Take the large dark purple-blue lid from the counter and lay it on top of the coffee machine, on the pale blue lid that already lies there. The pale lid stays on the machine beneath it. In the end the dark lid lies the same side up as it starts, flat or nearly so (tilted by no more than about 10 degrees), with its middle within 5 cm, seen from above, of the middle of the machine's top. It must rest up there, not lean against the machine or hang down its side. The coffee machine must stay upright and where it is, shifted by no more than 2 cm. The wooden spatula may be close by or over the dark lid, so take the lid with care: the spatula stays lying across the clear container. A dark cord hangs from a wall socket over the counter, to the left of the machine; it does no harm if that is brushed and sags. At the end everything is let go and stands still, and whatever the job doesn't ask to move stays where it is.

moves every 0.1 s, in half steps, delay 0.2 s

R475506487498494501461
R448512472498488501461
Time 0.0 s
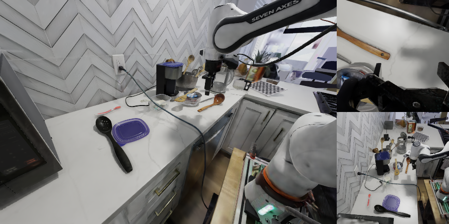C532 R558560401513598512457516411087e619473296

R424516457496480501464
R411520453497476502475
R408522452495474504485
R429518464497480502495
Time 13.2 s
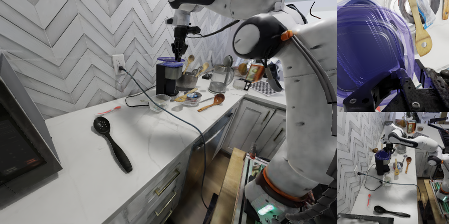C532 R516530451500600498556498417021e572494352

R497530525
R497528525
R496524524506504501490
R496518524506504501490
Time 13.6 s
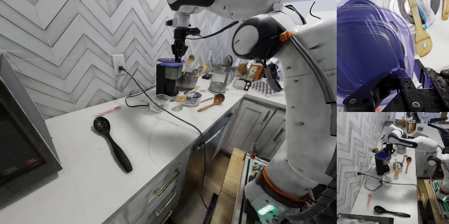C532 R516532451500600497556498417021e572494352

R496516524506504501490
R496516524506502501490
R496516524506502501490
R496514518
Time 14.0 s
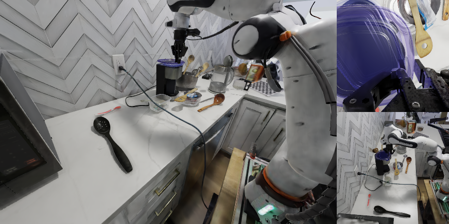C532 R516533451500600497556498417021e572494352

R497510512
R499506506
R500500503
hold
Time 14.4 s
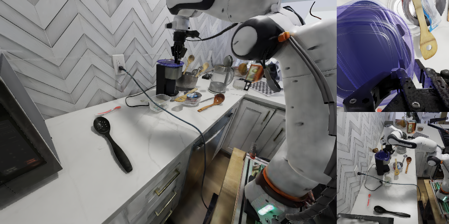C532 R515535454500600499556499417021e572495353

hold
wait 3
R502498499500502500523
R502498499500502500523
R502498499500502500523
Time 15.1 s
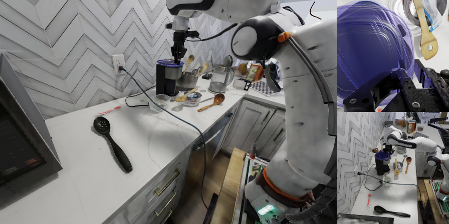C532 R515535454500600499556500417021e572495353

R502498499500502500514
R502482499500500500505
R502466499
R507442490
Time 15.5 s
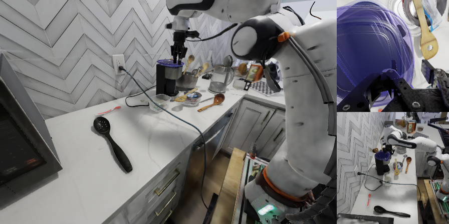C532 R515535454500600499555500417044e572495353

R513428480
R520438470
R523456464
R523474462
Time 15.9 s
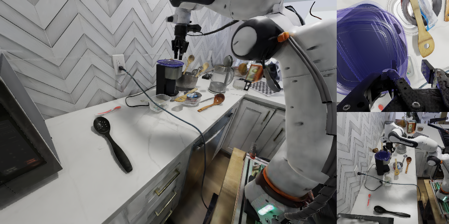C532 R516526452499600501555501417043e572494353

R525482458
R521490459493500498500
R518494458493500498500
R517498459493500498500
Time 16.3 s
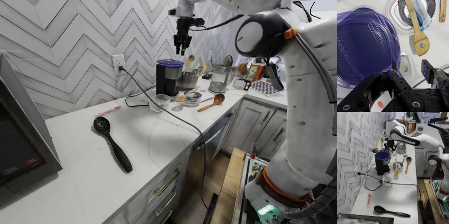C532 R518520450499600502555502417043e574492351

R516498462
R515498463
R516498465
R514498466
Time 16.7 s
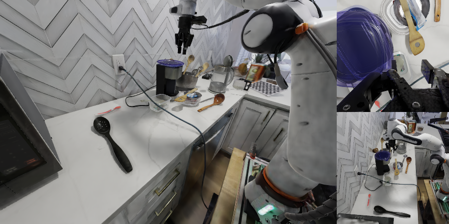C532 R520519447499600501555501416043e575489348

R512500470
R507502477
R504504482
R502506486
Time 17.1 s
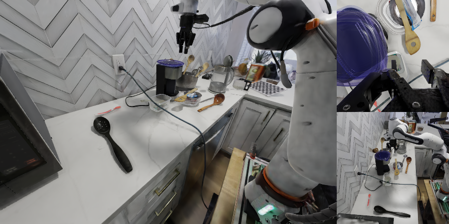C532 R522518444500600500555500416043e577487346

R501506489
R501506489
R501504489
R501502492
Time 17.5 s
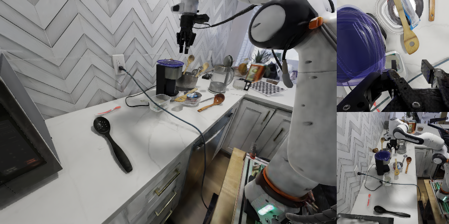C532 R522518443500600500555500416043e577486345

hold
hold
hold
hold
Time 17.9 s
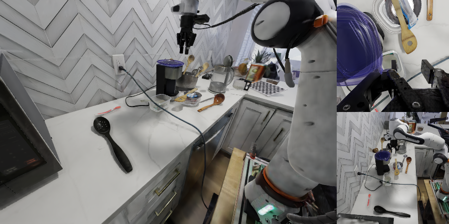C532 R523518442500600499555499417043e578486344

R498500504
hold
hold
hold
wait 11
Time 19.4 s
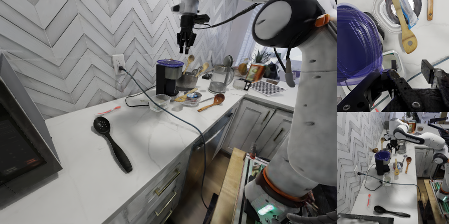C532 R522518442500600499555499417043e578485343

hold
hold
hold
hold
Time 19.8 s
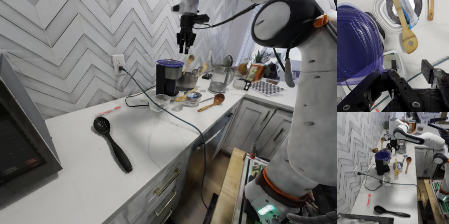C532 R522518442500600499555500417043e578486344

done
